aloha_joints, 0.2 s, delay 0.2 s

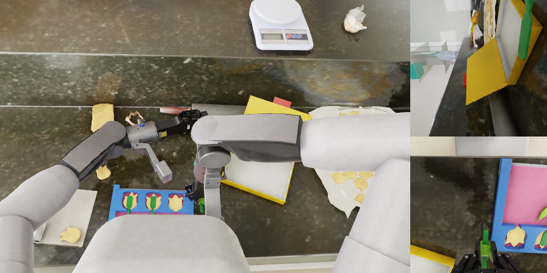R joints 123 25 -129 -110 13 -19 59, 335 -72 62, 2 0 -100, 0 100 0, 14. L joints -59 18 80 -47 39 -40 25, 572 -86 86, 31 -95 0, 0 0 -100, 29. Camera -7 11 846, 56 -11 -82, -6 -99 9
[-1.033, 0.321, 1.390, -0.827, 0.688, -0.697, 0.439, 0.41, 2.153, 0.441, -2.248, -1.918, 0.221, -0.337, 1.026, 0.20]

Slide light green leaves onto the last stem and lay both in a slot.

[-1.033, 0.321, 1.390, -0.827, 0.688, -0.697, 0.439, 0.42, 2.133, 0.416, -2.205, -2.061, 0.240, -0.154, 1.020, 0.00]
